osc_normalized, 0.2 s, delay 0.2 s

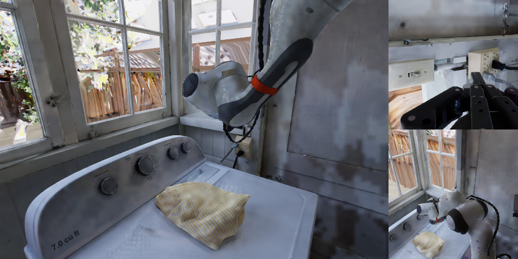R 683 -50 255, 40 -78 -49, -22 43 -87, 0. Camera 45 401 460, 89 -35 -30, -37 -93 -2

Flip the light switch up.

[0.079, -0.057, -0.031, -0.067, -0.025, 0.008, 0.99]
